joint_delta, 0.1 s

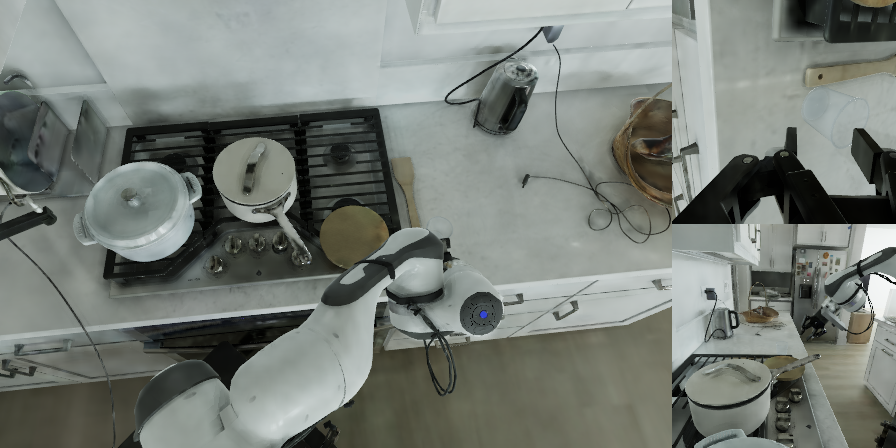R joints -12 3 0 -122 45 142 -2, 638 -74 125, 47 35 -81, 53 62 58, 43. Camera 195 -135 1050, 35 29 -89, 64 -77 0

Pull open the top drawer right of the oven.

R473512480514546470436500
